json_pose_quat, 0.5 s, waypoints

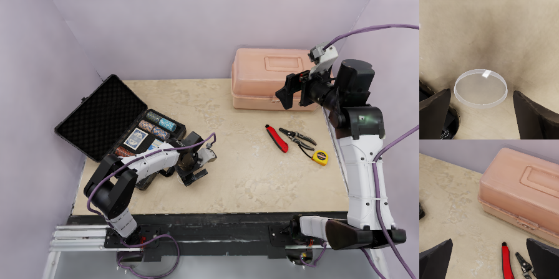R 374 -240 394, 85 39 -37, 42 -91 -1, 90. L 236 115 18, 7 -14 -99, -87 -50 0, 76. Camera -83 7 925, 47 0 -88, -1 -100 -1
{"right": {"position": [0.374, -0.240, 0.394], "rotation": [0.122, -0.808, -0.175, -0.550], "gripper": 0.090}, "left": {"position": [0.236, 0.115, 0.018], "rotation": [0.040, 0.863, -0.499, 0.066], "gripper": 0.076}}

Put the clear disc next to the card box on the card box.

{"right": {"position": [0.374, -0.240, 0.395]}, "left": {"position": [0.239, 0.112, 0.010], "gripper": 0.072}}
